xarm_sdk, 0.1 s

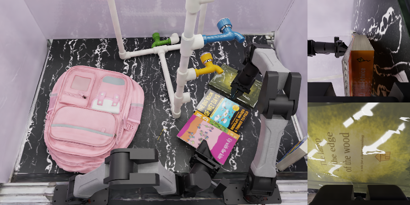R 382 -292 23, -8 17 -98, -59 -81 -10, 0. L 174 -145 42, 80 -57 -20, -15 12 -98, 30. Camera -175 17 953, 51 2 -86, 0 -100 -3
right.set_servo_cartesian([382.5, -291.9, 22.9, -174.5, 9.3, -35.1])
right.set_gripper_position(0)
left.set_servo_cartesian([173.7, -144.9, 42.2, -101.4, 0.6, -125.7])
left.set_gripper_position(346)

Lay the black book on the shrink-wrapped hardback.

right.set_servo_cartesian([356.8, -276.0, 54.6, -174.9, 15.1, -35.2])
left.set_servo_cartesian([176.7, -147.8, 42.1, -101.5, 0.6, -126.2])
left.set_gripper_position(0)
